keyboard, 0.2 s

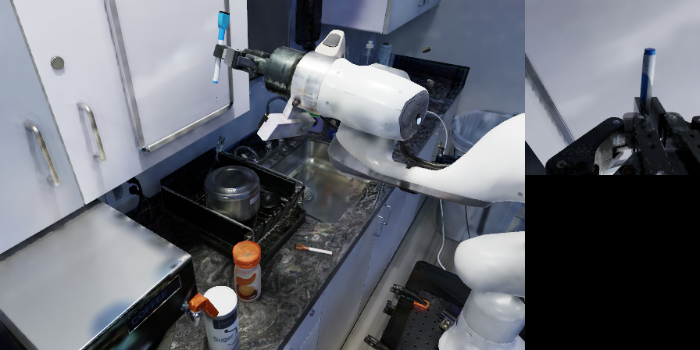R -68 193 654, -79 -7 60, -55 -34 -76, 9. Camera 873, 0 57 82, 100 0 0

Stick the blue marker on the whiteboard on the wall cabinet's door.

> a6 r4 w4 j1 x9
